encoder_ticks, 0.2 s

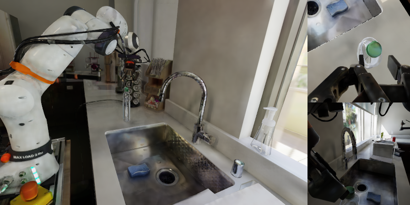R joints 3 40 55 -76 -33 73 -2, 468 340 247, -25 -38 -89, -85 53 1, 43. Camera 169 -626 455, 44 84 -31, 89 -45 6
2084,2500,2669,1188,1668,2873,2026,43

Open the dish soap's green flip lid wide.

2044,2470,2684,1118,1676,2916,2029,44
